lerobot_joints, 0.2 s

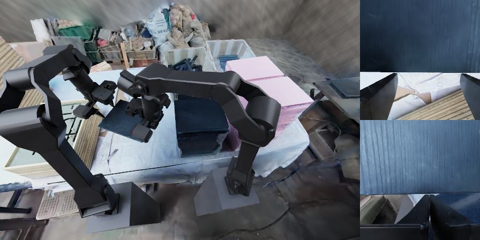R joints 51 102 85 -63 0 -9, 233 53 311, 11 13 -99, 86 -50 3, 0. L joints 7 110 94 -78 8 126, 346 246 307, -5 -15 -99, -87 49 -3, 59. Camera -80 -8 766, 58 -9 -81, -14 -99 0
{"right_j1.pos": 50.8, "right_j2.pos": 102.0, "right_j3.pos": 84.9, "right_j4.pos": -63.1, "right_j5.pos": 0.1, "right_j6.pos": -9.2, "right_grip.pos": 0, "left_j1.pos": 6.7, "left_j2.pos": 109.7, "left_j3.pos": 94.0, "left_j4.pos": -78.1, "left_j5.pos": 8.5, "left_j6.pos": 126.4, "left_grip.pos": 69}

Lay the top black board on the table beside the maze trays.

{"right_j1.pos": 52.2, "right_j2.pos": 103.9, "right_j3.pos": 85.2, "right_j4.pos": -60.5, "right_j5.pos": 0.1, "right_j6.pos": -5.9, "right_grip.pos": 0, "left_j1.pos": 7.1, "left_j2.pos": 111.3, "left_j3.pos": 93.4, "left_j4.pos": -77.2, "left_j5.pos": 9.1, "left_j6.pos": 129.3, "left_grip.pos": 70}
